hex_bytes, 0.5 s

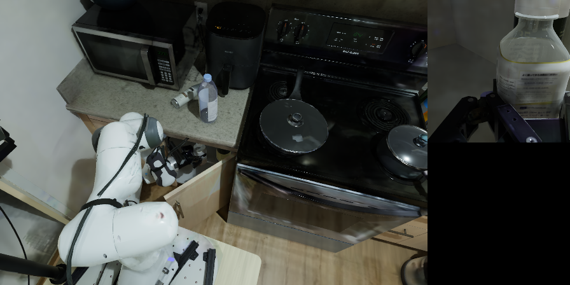R -65 1152 706, 82 17 55, 56 0 -83, 56. Camera 892, 0 83 55, 100 0 0

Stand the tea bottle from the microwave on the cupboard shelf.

85453F9F3B7A7F8758D02
